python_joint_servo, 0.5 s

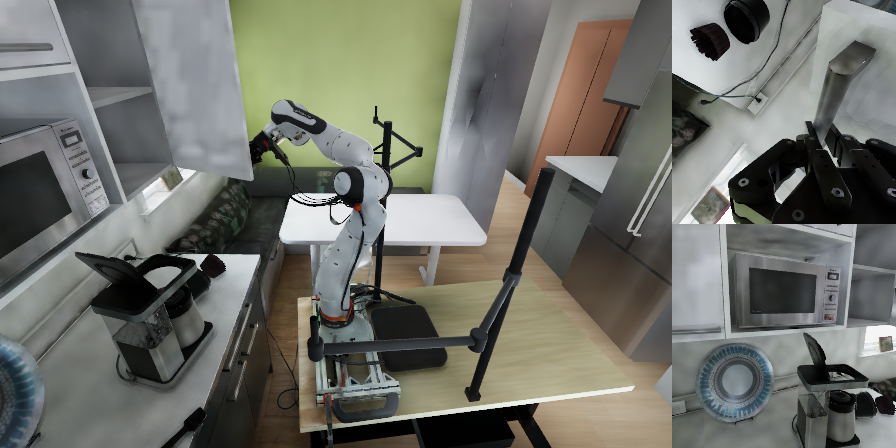R joints -14 -27 -43 -108 36 108 -15, 356 -379 539, 80 20 -56, 36 59 72, 17. Camera 79 891 976, -8 -86 -50, -100 9 0
arm.servo_j([-0.236, -0.473, -0.747, -1.891, 0.624, 1.878, -0.260])
arm.gripper.move(0.017)

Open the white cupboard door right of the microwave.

arm.servo_j([-0.163, -0.408, -0.881, -1.811, 0.685, 1.772, -0.369])
arm.gripper.move(0.000)
